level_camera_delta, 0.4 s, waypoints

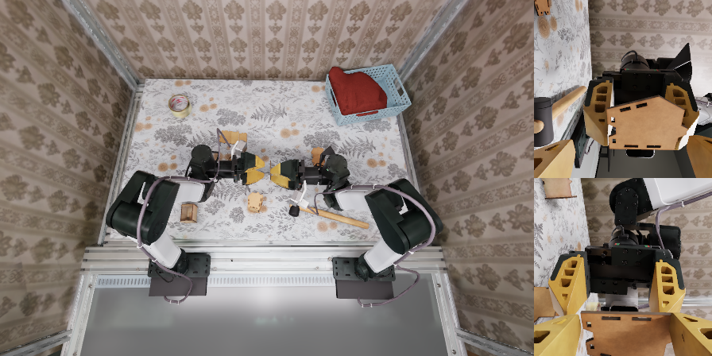R 28 683 250, -100 1 2, -1 -100 2, 54. L -14 694 269, 100 3 0, 3 -100 9, 73. Camera 850, 1 94 33, 100 -1 0

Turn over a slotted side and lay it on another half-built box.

R500500500500500500489 L516491510505496498501
